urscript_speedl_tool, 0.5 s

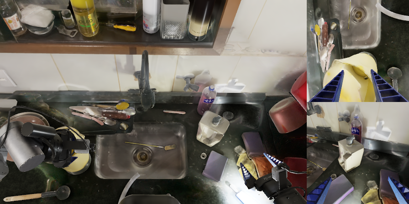R 402 969 303, -36 28 89, 92 0 38, 103. L -253 906 315, 29 92 27, 0 28 -96, 51. Camera 1160, 2 87 49, 100 -2 0

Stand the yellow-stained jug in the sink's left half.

speedl(in_tool([0.000, 0.000, 0.000, 0.00, 0.00, 0.00]), a=5) # right
rq_move(0) # right
speedl(in_tool([-0.064, 0.041, -0.068, -0.12, -0.17, -0.18]), a=5) # left
rq_move(126) # left
